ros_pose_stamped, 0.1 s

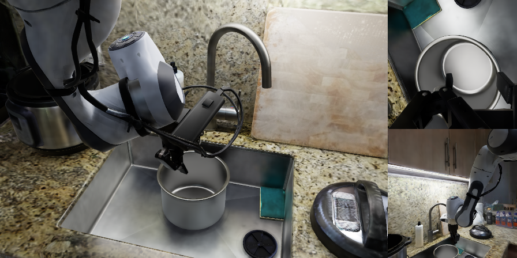R 527 -91 246, 21 -24 -95, -92 29 -27, 59. Camera -55 -287 787, 77 25 -59, 31 -95 0
pose: {position: {x: 0.5270, y: -0.0914, z: 0.2462}, orientation: {x: -0.575, y: 0.802, z: -0.162, w: 0.013}}
gripper: {position: 0.0593}

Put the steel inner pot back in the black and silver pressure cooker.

pose: {position: {x: 0.5159, y: -0.0687, z: 0.2319}, orientation: {x: -0.594, y: 0.776, z: -0.213, w: -0.010}}
gripper: {position: 0.0595}
